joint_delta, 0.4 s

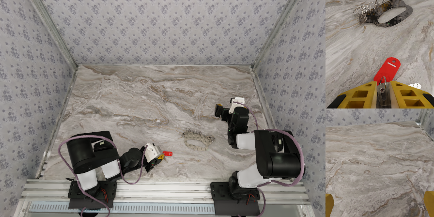R joints -2 89 20 46 6 2, 382 -330 89, 92 -13 -38, -13 -99 1, 93. L joints -63 106 7 73 0 -1, 156 13 20, 43 -79 -44, -88 -48 0, 11. Camera -118 -2 871, 53 1 -85, 1 -100 0

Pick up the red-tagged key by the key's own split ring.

R500500500500500500501 L502520504512502503499
